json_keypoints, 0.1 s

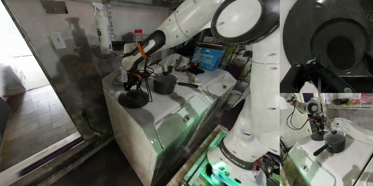R 617 137 51, 0 0 -100, -1 100 0, 75. Camera 78 476 493, 65 -49 -58, -59 -81 1
{"arm": {"points": [617.7, 137.3, 170.6, 617.5, 89.4, 50.8, 616.9, 184.4, 50.5]}}

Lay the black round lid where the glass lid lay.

{"arm": {"points": [616.8, 137.4, 159.6, 616.8, 89.5, 39.6, 615.8, 185.2, 39.6]}}
